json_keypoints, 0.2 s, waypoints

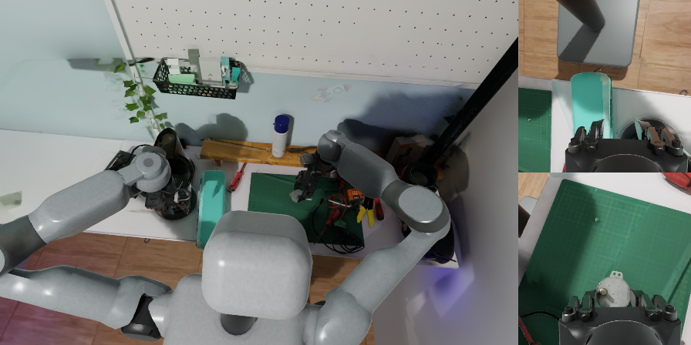R 505 -163 60, -9 25 -97, 94 34 0, 49. L 311 231 220, 9 -5 -99, -11 99 -6, 47. Camera -114 -40 1119, 56 3 -83, 9 -100 2
{"right": {"points": [515.6, -192.5, 175.9, 472.5, -174.7, 60.2, 537.1, -151.4, 60.1]}, "left": {"points": [300.5, 237.2, 339.7, 307.4, 264.0, 218.2, 314.8, 197.5, 222.5]}}

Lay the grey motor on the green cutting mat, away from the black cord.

{"right": {"points": [549.5, -191.3, 172.9, 526.6, -166.3, 57.0, 551.4, -157.4, 57.0]}, "left": {"points": [300.4, 237.3, 339.7, 307.4, 264.1, 218.3, 314.7, 197.8, 222.5]}}
